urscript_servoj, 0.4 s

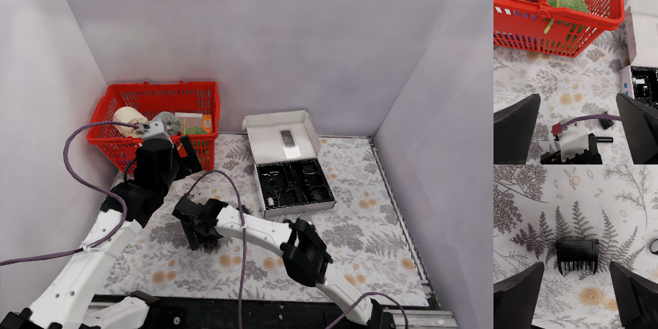R joints 65 139 123 -57 12 35, 235 157 35, 32 17 -93, 47 -89 0, 74. L joints -20 68 71 -29 -19 -27, 356 222 301, 91 3 -41, 15 -95 28, 85. Camera -86 41 858, 62 -1 -79, 2 -100 2
servoj([1.1416, 2.4319, 2.1542, -0.9920, 0.2039, 0.6073]) # right
rq_move(32) # right
servoj([-0.3440, 1.1930, 1.2430, -0.5057, -0.3246, -0.4665]) # left
rq_move(0) # left

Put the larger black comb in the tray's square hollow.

servoj([1.1416, 2.4457, 2.1242, -0.9540, 0.1865, 0.5867]) # right
rq_move(36) # right
servoj([-0.3440, 1.1919, 1.2430, -0.5057, -0.3245, -0.4665]) # left
